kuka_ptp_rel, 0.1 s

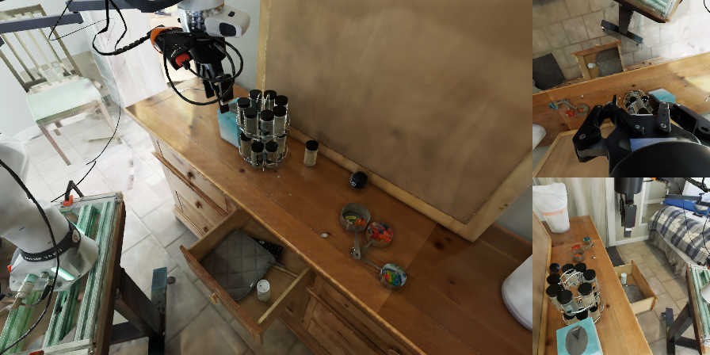R joints 8 -13 5 -117 2 105 -8, 479 118 351, 2 3 -100, -36 93 2, 71. Camera 465 -495 736, 15 66 -74, 98 -22 0

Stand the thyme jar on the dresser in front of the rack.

PTP_REL {A1 0.77, A2 2.01, A3 0.69, A4 1.81, A5 -0.41, A6 -0.12, A7 -2.72}
GRIP(64.7)
